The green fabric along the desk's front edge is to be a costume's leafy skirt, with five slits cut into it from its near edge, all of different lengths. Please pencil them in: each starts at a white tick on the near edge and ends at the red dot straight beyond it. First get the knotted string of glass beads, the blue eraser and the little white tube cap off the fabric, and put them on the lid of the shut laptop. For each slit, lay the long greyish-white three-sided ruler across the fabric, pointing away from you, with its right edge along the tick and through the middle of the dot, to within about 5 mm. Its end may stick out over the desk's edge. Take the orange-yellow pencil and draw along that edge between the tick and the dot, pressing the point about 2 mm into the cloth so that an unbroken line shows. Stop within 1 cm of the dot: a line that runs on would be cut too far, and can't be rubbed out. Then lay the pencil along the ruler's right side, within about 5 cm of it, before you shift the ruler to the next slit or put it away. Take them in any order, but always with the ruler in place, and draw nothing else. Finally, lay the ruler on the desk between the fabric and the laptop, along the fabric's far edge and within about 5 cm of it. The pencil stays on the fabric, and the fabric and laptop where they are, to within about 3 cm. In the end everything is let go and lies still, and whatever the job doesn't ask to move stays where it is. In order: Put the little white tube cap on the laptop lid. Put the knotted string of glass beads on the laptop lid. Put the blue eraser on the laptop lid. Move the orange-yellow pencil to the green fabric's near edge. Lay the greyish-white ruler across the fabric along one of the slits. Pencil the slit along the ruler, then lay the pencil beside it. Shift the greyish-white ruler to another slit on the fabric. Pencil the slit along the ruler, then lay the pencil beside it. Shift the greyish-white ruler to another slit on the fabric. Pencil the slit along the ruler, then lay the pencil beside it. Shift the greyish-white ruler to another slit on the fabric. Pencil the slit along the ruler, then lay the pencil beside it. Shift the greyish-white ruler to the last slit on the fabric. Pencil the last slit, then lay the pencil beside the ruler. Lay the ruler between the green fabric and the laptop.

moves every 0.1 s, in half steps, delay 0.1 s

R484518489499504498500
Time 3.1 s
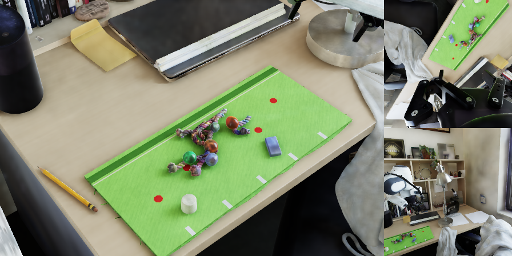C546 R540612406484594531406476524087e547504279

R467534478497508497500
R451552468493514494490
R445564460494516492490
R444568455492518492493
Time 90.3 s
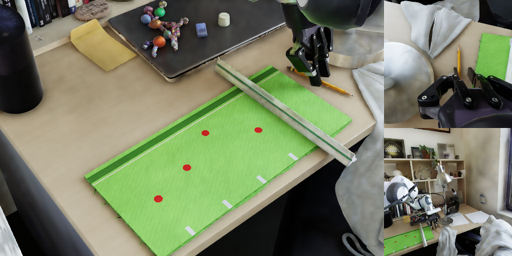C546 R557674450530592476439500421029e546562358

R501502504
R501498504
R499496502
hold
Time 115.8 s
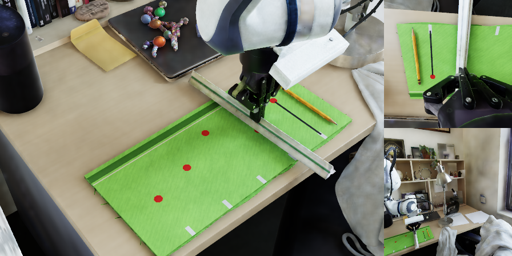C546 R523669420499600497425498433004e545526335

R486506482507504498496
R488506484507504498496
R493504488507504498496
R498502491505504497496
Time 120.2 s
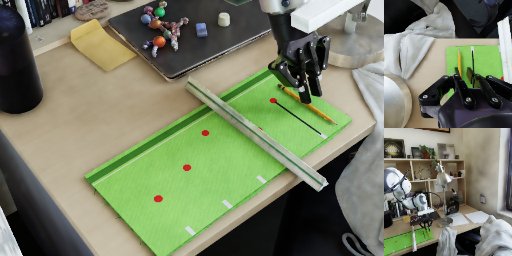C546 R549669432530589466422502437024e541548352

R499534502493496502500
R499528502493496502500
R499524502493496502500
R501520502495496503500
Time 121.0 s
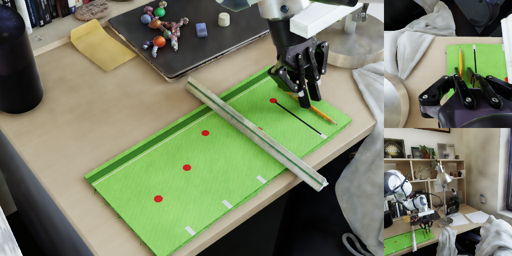C546 R550672432530589465423501436024e541551353

R498508499
hold
hold
hold
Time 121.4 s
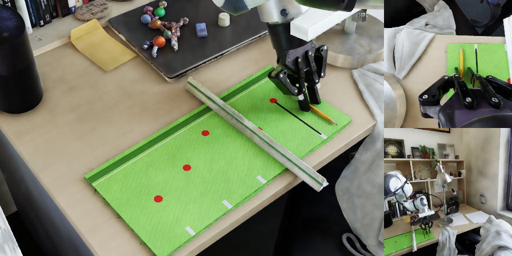C546 R550673432531588465424500435024e541552354

hold
hold
hold
hold
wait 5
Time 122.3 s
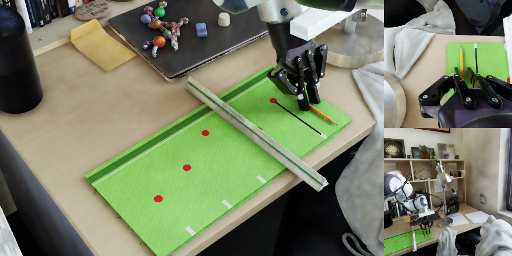C546 R549673432530588464424500435024e541552354

hold
R501498498500500500476
R501500498500500500476
R501498498500500500480
R501498498500500500490
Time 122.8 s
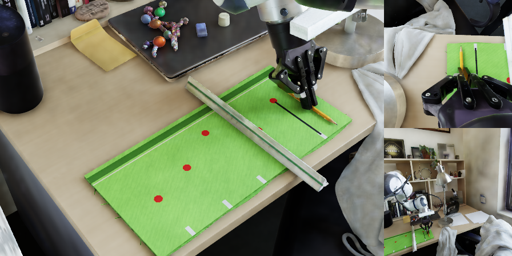C546 R549673432530589464424500435008e541552354

R501498498500500500494
R501498498500500500494
R499468496509500507494
R498438493515500513494
R485432473527500522494
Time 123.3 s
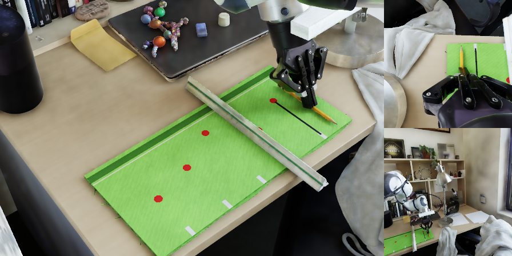C546 R549672433529589466424500435006e542550352

R475434449533500530494
R464452421537498533494
R458464403538498534494
R457472395541498532494
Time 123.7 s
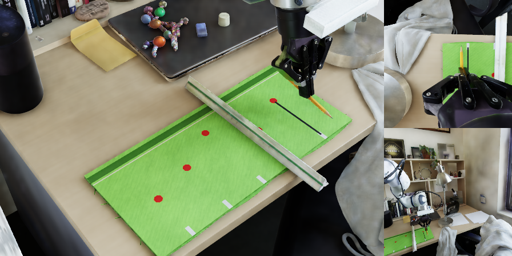C546 R546664430516597481423499436006e546535343

R455474394541498532494
R471478419529498523494
R474478428528498520494
R472480444526498520494
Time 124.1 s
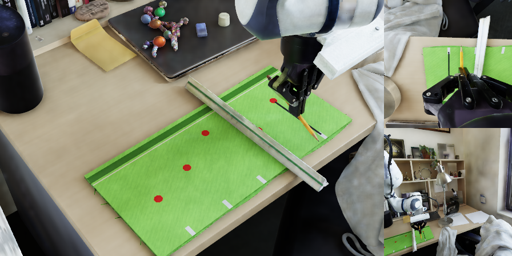C546 R539662417500600498423499436006e549521329

R471482455526498518494
R474494474520498512494
R479502492513498506494
R479506507509498505494
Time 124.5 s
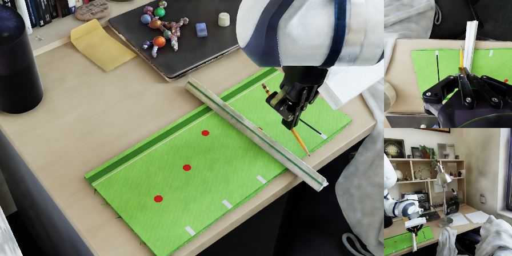C546 R535662409492599508423499436006e550517323

R484504514507498504494
R483504522506498502494
R484506527
R486508529
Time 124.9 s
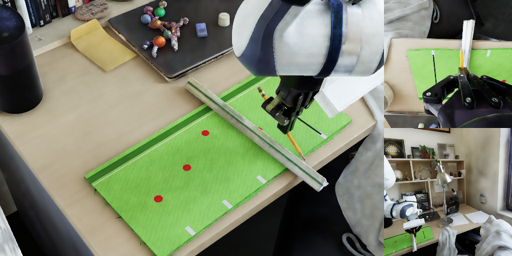C546 R534663408491599509424499435006e550517322

R483510531
R480510534
R480510536
R482508536
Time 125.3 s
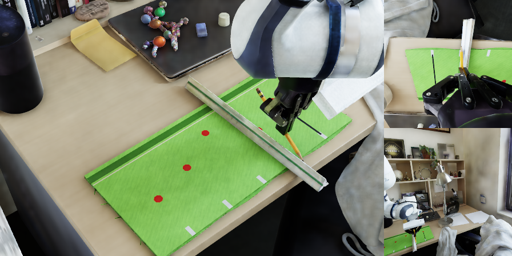C546 R533663408491599509424499435006e550517323

R484506537
R486506536
R488506534
R489506532
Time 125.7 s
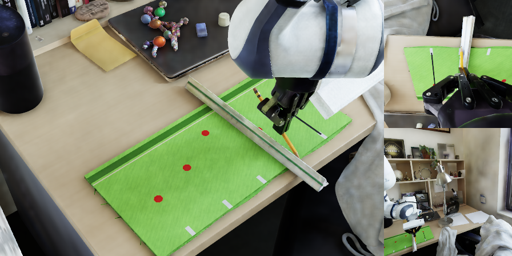C546 R532664409491599509424499435006e550517324

R489504532
R493506527
R497506520
R501504511
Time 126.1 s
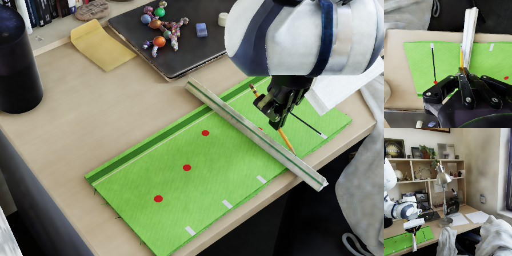C546 R531664412490599511424500435006e550518325

R503502503
hold
R501498496
R501498496
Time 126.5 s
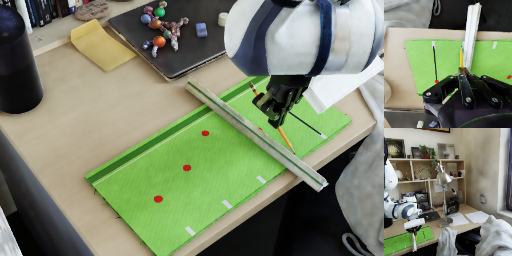C546 R531665413491599511424500435006e549519326

R501498496
R501498496
R501498496
R501498496
R501498496
R501498496
R501498496
R501498496
R501498496
R501498496
R501498496
R501498496
R501498496
R501498496
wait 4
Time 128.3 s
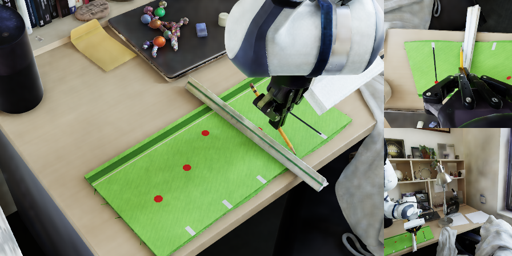C546 R531665413491599511424500435006e549519326

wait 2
R496502505
R495504509
R492506512
R492510514
R491512518
R490514522
R489514526
R488514528
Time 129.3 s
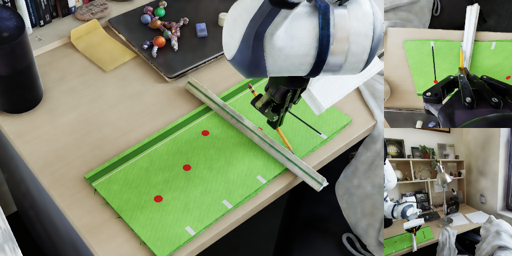C546 R530664413491599511424501435006e549519326

R486514529
R486516529
R485516531
R486516529
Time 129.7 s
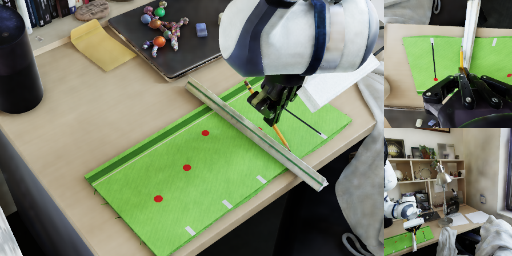C546 R529664415491599512424501435006e548519327

R486516529
R486516529
R486516527
R486516527
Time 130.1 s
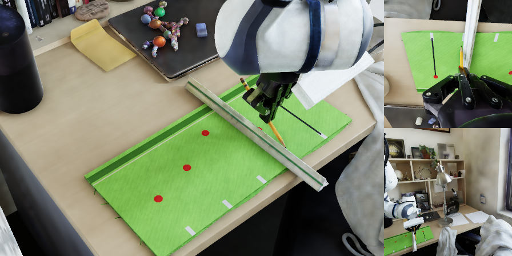C546 R527664417491599512424501435006e548520328

R487516525
R487516525
R485518525
R485518525
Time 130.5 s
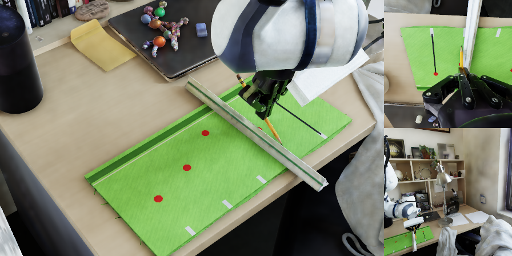C546 R526664419491599513424502435006e547521329

R485518525
R485518525
R487518523
R487516523
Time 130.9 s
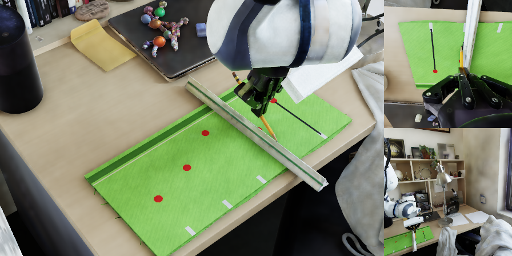C546 R524665420491599513424502435006e547522330

R487516523
R487516525
R485518525
R485520525
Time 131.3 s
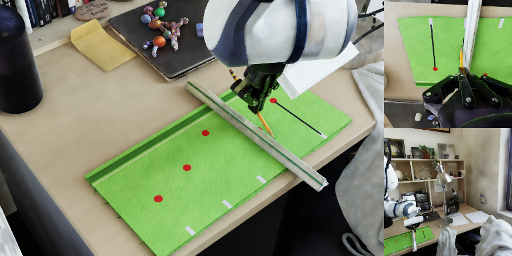C546 R522664422491599513424502435006e546523331

R485518525
R487518523
R487518523
R487518523
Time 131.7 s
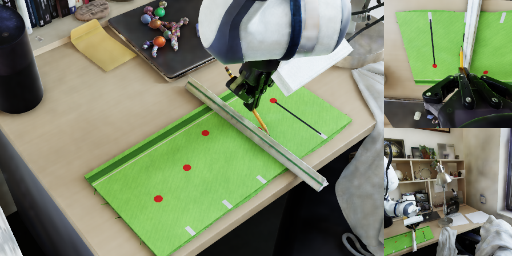C546 R521664424491599513424502435006e546523332

R487518523
R487518523
R485518523
R485520525
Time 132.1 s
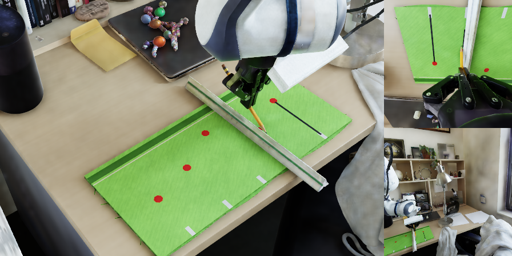C546 R519664426491599513424502435006e545524333

R485520523
R487518523
R493508519
R496498515
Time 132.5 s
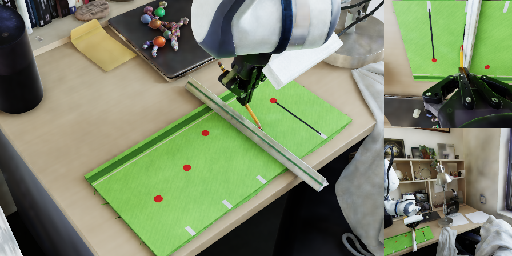C546 R518664427491599513424502435006e544525334

R501488513
R502480509
R503484505
R501490502
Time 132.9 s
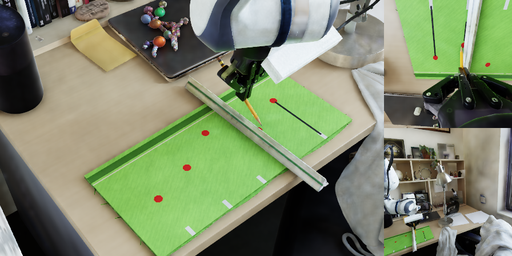C546 R518662429491599513424502435006e544525334

R501496502
hold
hold
hold
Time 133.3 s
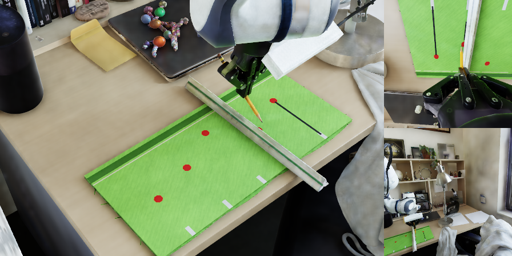C546 R518661429491599513425502434006e544524333

hold
R499502504
R499504504
R499506502
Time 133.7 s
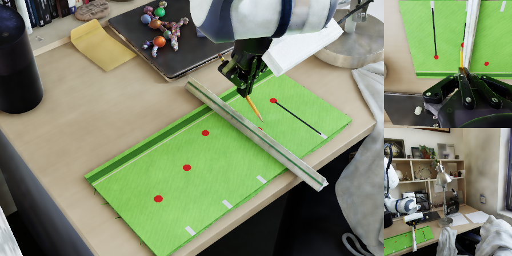C546 R518661429492599511424501435006e544524333

R499506502
R498506501
R495506503
R495504503
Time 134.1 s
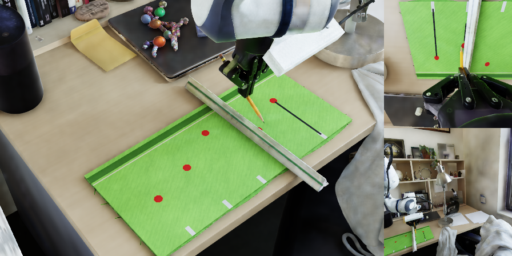C546 R518661429492599511424501435006e545525333

R496502501
hold
hold
hold
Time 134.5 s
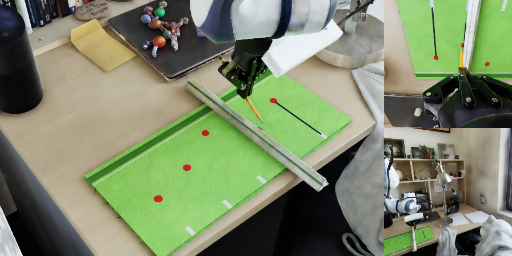C546 R518662429491599511424500435006e545525334

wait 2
R520492479
R539488457
R537488456
R548484439
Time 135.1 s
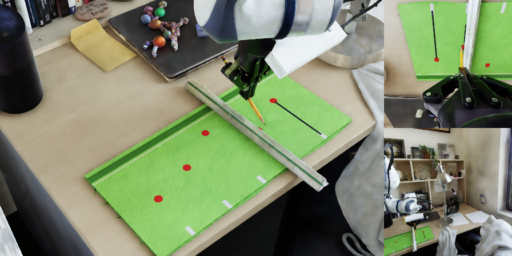C546 R520662428491599510423499436006e546524333

R554484426
R560484417
R561486413
R555486420
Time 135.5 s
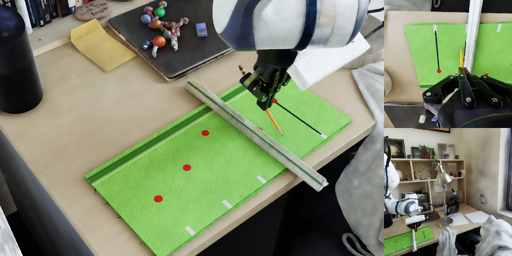C546 R527662421490599510423499436006e548521329

R545488427
R530488444
R512496464
R497502481
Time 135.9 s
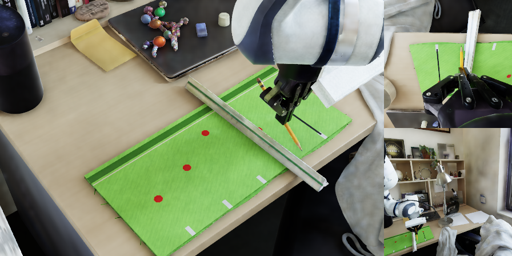C546 R534662412490599510423499436006e550518325

R491508489
R492506492
R491508495
R490510499
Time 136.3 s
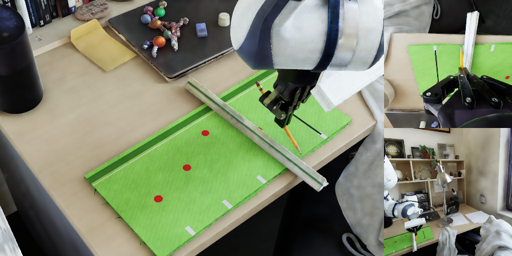C546 R533663412490599510423499436006e550518324

R489508501
R490508506
R489508509
R491508510
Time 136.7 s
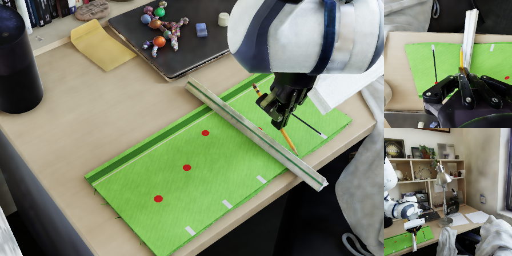C546 R532664412490599510424499435006e550518325

R493506510
R495506509
R498504508
R500502506
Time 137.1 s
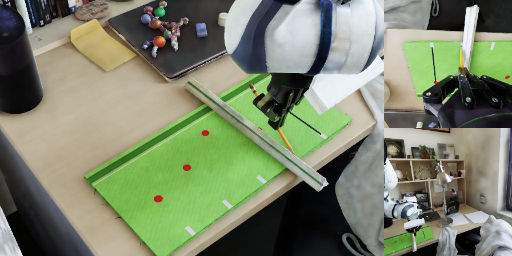C546 R530665412490599510424499435006e550519326

R500502506
R501502504
R501502504
R501502502
hold
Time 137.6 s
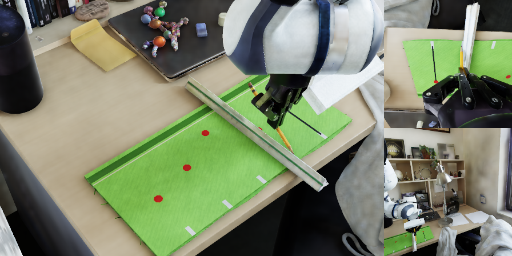C546 R530665413490599511424500435006e549519326

hold
hold
hold
hold
